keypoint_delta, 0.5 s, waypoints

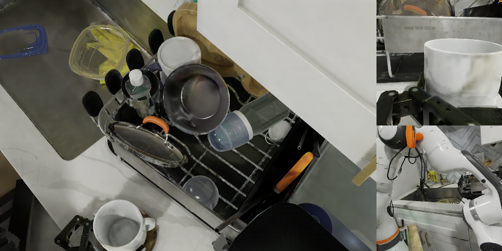R -107 727 172, 70 -1 71, 71 0 -70, 87. Camera 780, 0 89 46, 100 0 0

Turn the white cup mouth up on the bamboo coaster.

R472497478500500501500500502
